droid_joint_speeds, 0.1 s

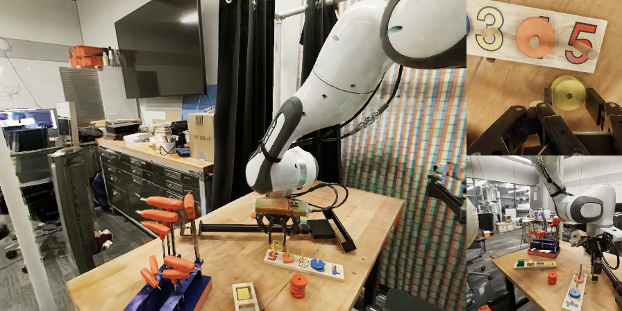R joints 42 19 -50 -136 26 146 29, 495 -91 29, -1 1 -100, 85 52 -1, 35. Camera 135 456 475, 69 -68 -24, -71 -70 -3

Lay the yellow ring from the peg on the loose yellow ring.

[0.00, 0.00, 0.00, 0.00, 0.00, 0.00, 0.00, 0.93]
